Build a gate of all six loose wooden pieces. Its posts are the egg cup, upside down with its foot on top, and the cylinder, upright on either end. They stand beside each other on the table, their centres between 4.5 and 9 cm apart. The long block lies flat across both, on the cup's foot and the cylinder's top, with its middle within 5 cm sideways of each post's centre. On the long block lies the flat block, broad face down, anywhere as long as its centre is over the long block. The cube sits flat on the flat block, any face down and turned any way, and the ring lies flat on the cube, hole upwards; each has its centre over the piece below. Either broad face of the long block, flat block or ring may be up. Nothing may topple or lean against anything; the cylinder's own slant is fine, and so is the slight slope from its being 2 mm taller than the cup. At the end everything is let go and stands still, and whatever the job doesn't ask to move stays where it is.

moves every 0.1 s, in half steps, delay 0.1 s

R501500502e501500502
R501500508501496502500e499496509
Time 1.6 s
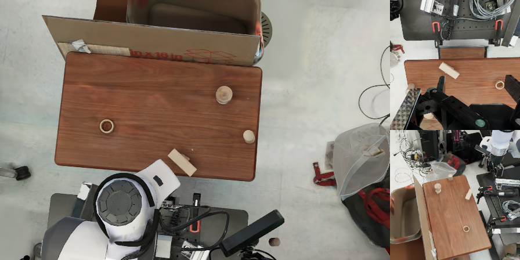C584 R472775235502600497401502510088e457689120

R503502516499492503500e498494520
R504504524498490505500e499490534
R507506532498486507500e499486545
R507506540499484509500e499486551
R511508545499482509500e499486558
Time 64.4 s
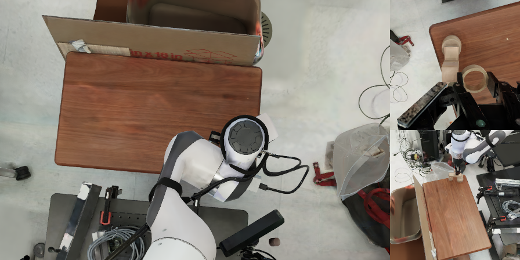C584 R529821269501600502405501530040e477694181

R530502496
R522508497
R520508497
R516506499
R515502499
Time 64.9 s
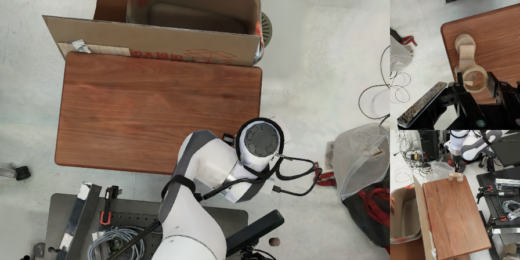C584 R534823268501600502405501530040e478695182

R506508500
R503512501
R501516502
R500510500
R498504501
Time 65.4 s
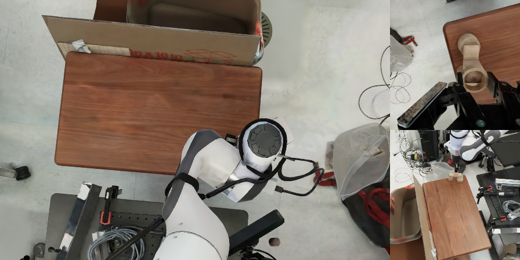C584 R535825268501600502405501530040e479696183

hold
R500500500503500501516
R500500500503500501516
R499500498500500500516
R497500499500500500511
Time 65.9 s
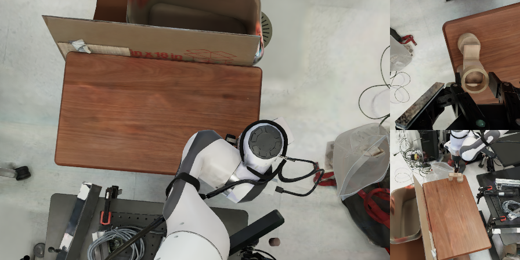C584 R535826268501600503405500530055e479696183

hold
hold
hold
hold
hold
R500478500500500500531
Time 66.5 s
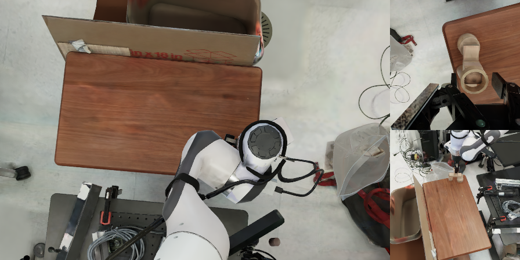C584 R535825268501600503405500530058e479694181

R500456500500500500531
R498428482500500500528
R496418465498502501518
R496434463497502499509
R495452474
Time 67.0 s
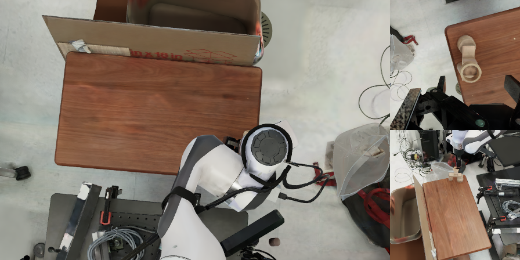C584 R534808263501600503405500531088e476690173

R499484490
R501498496
hold
hold
hold
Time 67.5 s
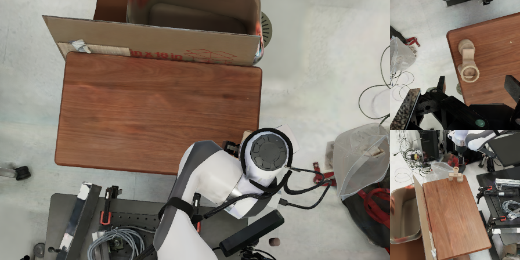C584 R534807261501600502405500531088e475689170

hold
hold
hold
hold
hold
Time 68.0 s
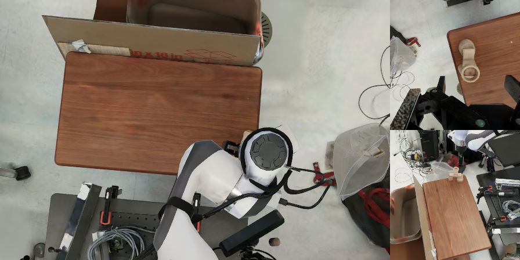C584 R534807262501600502405500531088e475689170

hold
hold
hold
hold
hold
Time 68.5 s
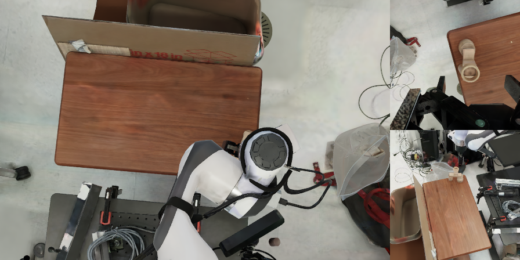C584 R534807262501600502405500531088e475689170

hold
hold
hold
hold
hold
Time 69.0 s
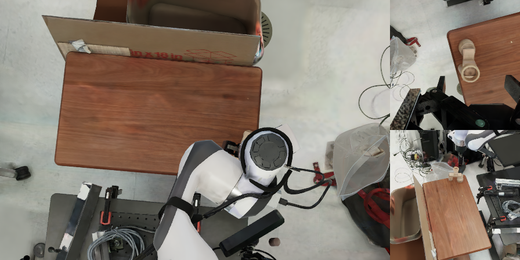C584 R534807262501600502405500531088e475689170

done
